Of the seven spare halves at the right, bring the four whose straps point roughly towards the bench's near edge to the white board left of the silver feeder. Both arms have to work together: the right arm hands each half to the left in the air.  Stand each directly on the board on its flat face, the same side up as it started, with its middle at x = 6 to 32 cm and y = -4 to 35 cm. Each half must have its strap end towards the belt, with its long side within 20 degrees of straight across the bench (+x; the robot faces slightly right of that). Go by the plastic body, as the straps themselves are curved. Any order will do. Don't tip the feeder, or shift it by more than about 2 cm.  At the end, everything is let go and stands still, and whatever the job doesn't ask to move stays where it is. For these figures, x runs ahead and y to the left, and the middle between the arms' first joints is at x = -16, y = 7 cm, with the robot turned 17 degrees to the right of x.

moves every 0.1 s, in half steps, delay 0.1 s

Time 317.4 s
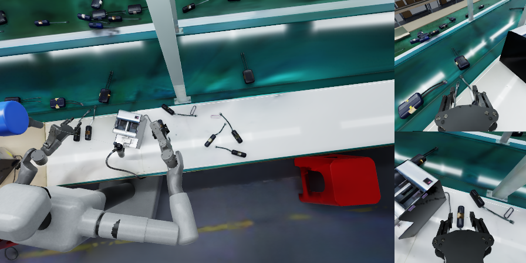C581 R446820306470564571590496543044e485748187 L332823316543543579584512448042e260797196

R517590455491516504500
R512572473495510504500
R505552487
R503526497
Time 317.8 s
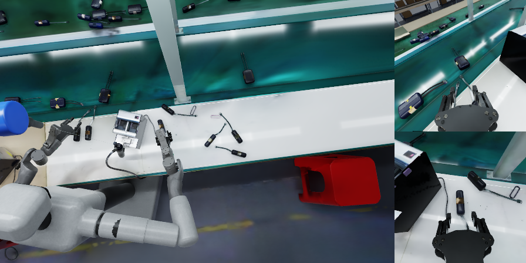C581 R449834299475566571594499534049e485748185 L332823316543543579584512448042e260797196

R501510497
hold
hold
R498516510498498501500
R496530521498494501500
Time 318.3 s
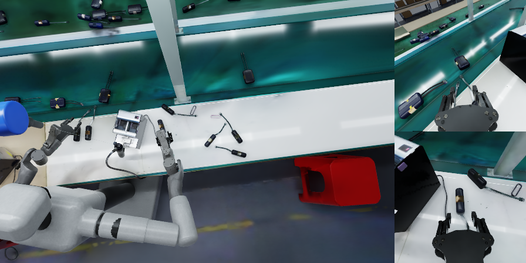C581 R449837298475566571594499533049e485750185 L332823316543543579584512448042e260797196

R492542536500494500500
R489548544
R487542539
R490532531
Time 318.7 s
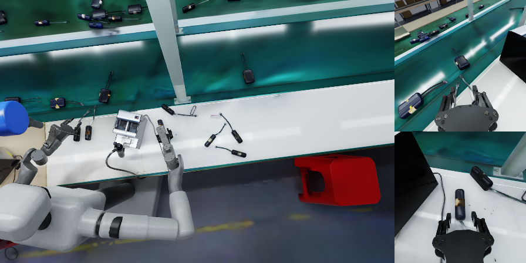C581 R448846305473567569593499537049e481764188 L332823316543543579584512448042e260797196

R495520518500500500460
R495510509500498500460
R500504504500500500463
R501502502500500500474
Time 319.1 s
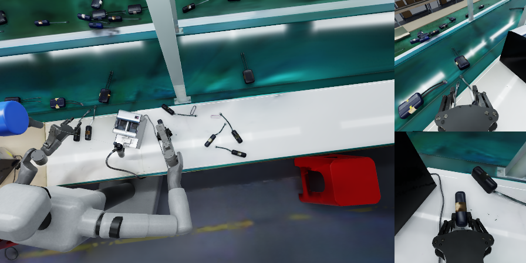C581 R446850308472566569593499538027e479770191 L332823316543543579584512448042e260797196

R500502500500500500474
R500502500500500500474
R504482500 L508494503501506502500
R506462499 L517488503503512501500
R509424505502494499490 L531474506506520504500
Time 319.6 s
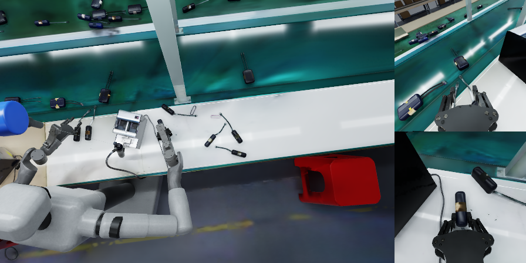C581 R446848308472567569593500538027e480768190 L334822316545543578583512445042e259796198

R507402506503490497490 L543466507507528506500
R497372519508482494490 L555456511510536509500
R485360524512474492490 L558452513513538510500
R471356533515466489490 L560450513513540510500
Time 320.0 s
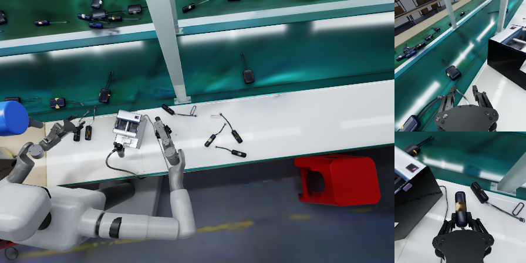C581 R446828309466566568588497547027e483759190 L343815317560541569568519429042e255794209

R457362537517458488490 L560450513510542509500
R438372543521452488490e494530542 L559448515512540508508
R426384546523450488490 L560446517513540510508
R412408543521450488490 L561448514513540510505
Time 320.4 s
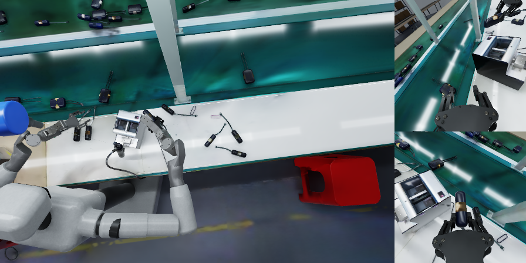C581 R436804315451563561568484572027e483758196 L355806319575541551543528414047e253791226

R407426541521448488490 L562446516512540508500
R395450534521448488490 L561448514512542508500
R391466531521448488490 L562446516514542507500
R395488520517452490490 L555452515511534506500
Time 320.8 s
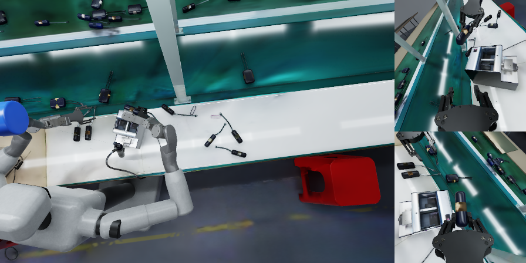C581 R416792321436560548535467588027e479765213 L368796321585543530514536408049e257788245

R406500515514460492490 L548460514510530507500
R430508505510472493490 L535472509507522506500
R451508502507480497490 L525478507505514502500
R478504501504490498490 L513490501503508501500
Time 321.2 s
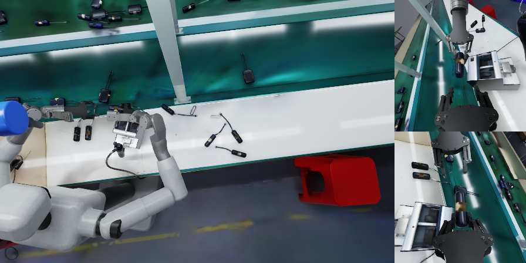C581 R400793324429561536511459590027e473768225 L375790323588545516496541409049e263784257

R492500501 L506498499
hold
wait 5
L515504504
L529508507
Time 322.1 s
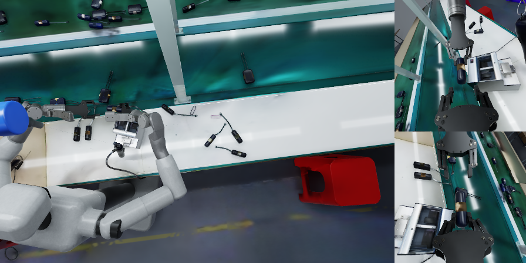C581 R398794324428561534507457590027e472768227 L377789323588546514492542410049e266784260

L547514508
L554522509502498499500
L547522508
L537518503
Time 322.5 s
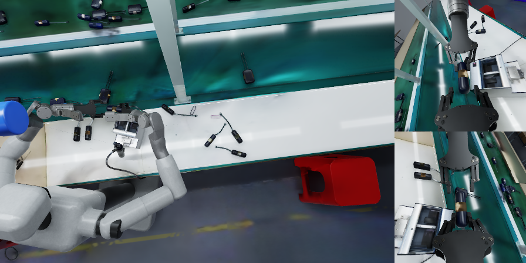C581 R398794324428561534507457590027e472768227 L385791324588545515493543410049e271786262

L521508504500500500460
L512504501500500500460
L502500504500498500462
L501500502500500500473
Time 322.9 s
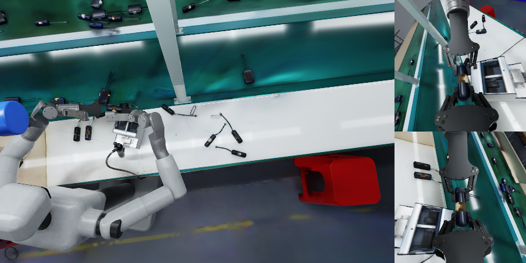C581 R398794324428561534507457590027e472768227 L390794325588545515493543410027e275787263

L501500502500500500473
L501500502500500500473
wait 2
R499498498500500500532
R499498498500500500532
R513496499498502501527 L478500501497494499490
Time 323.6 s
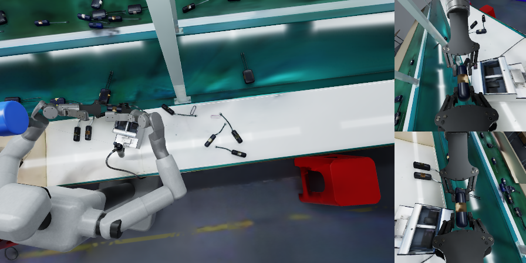C581 R398793324428560534507457590031e472768227 L390794325588545515493543410027e275787264

R529494500496506500508 L460500503497490497490
R554492502494510501500e521476482 L426506506496482495490
R570488504493514503500e523472479 L405510507496476495490
R591498508490518502500 L378522506493466494490
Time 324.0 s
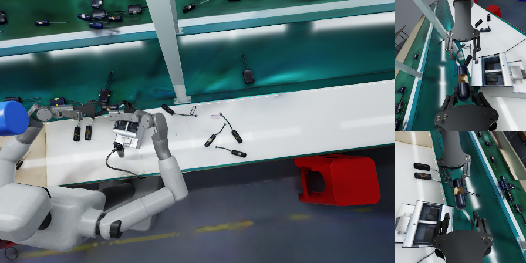C581 R404791324428560535511460591057e474766225 L380794326587543522502541409027e267787257

R599504506486520504500 L366530505490460493490
R604512508486524504500 L362544500488456492490
R603520509485526506500 L364548495488454492490e446504373
R599534506484526507500 L369558486487450490490e464508365
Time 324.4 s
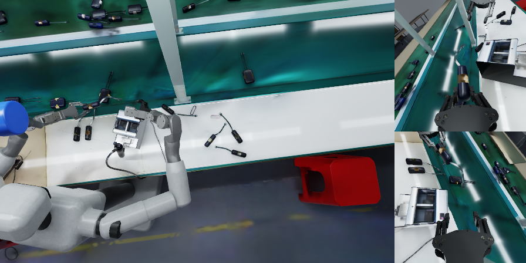C581 R423791326432561541526468591057e478762220 L354800328580540544532534412027e253788236

R596540505483526505500 L376562481486446489490
R592550505483526505500 L383570469484446489490
R589554504484526507500 L393568462484448489490
R585566504484526507500e502498495 L405570454484448489490
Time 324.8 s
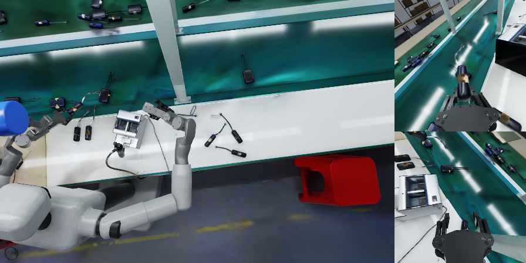C581 R439797327436562545541478588057e479762217 L332810326564539566562525426027e249789213

R580572504483526505500e500500500 L415570450486446489490
R569580502483524505500 L427572438485446487490
R558582503485522506500 L435570433485446487490
R545596498485520505500 L445572421485446487490
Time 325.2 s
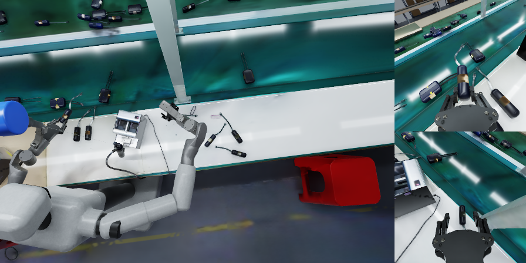C581 R457812329442564550559491580057e478763218 L311826316533543584590512458027e260791186

R538600496486518504500 L458576409485448487490e597488393
R523592497491512504500 L474574411488456488490e587482411
R514582496493508503500 L486568419491464489490
R507560495496504502500 L496556443493480494490
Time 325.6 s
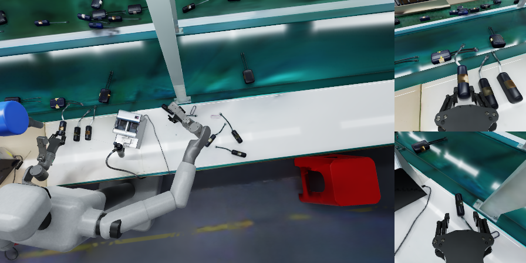C581 R463829329446566552567498574057e475768220 L302840300506548588600502492027e276789168

R502544495 L502544460495490498490
R502524495 L499520483
R500512496 L501508493
R501506497
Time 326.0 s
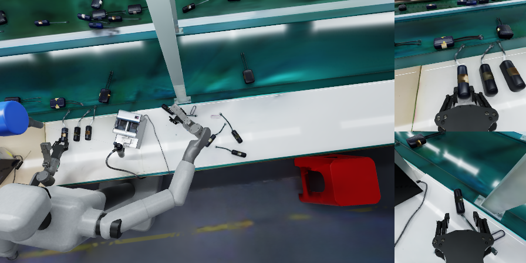C581 R464836329446566552568499573057e473770222 L302847293501550587600500499027e281787163

R499506498
R498506496
R499504498
hold
